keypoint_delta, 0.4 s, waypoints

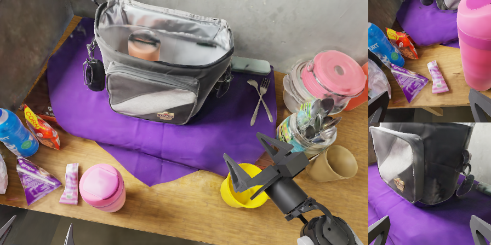R 204 439 171, -54 16 83, 83 -6 55, 90. L -175 483 15, -2 47 88, 94 30 -14, 89. Camera 643, 15 88 45, 99 -16 0

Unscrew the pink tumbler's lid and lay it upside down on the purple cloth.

R438513477464473411398455462 L529579479533446514526478517
